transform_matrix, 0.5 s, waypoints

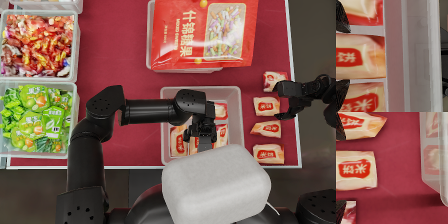R 368 -350 74, 0 31 -95, 100 0 0, 89. L 220 -57 17, -30 1 -95, 5 100 0, 72. Camera 151 67 1124, 17 0 -99, 0 -100 0
right matrix: 0.002 1.000 0.005 0.368 0.952 -0.003 0.308 -0.350 0.308 0.004 -0.952 0.074; gripper: 0.089
left matrix: -0.952 0.046 -0.303 0.220 0.044 0.999 0.013 -0.057 0.303 -0.001 -0.953 0.017; gripper: 0.072

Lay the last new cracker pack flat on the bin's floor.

right matrix: -0.006 1.000 0.002 0.369 0.952 0.005 0.307 -0.349 0.307 0.003 -0.952 0.048; gripper: 0.090
left matrix: -0.952 0.037 -0.305 0.221 0.036 0.999 0.009 -0.055 0.305 -0.003 -0.952 0.044; gripper: 0.074
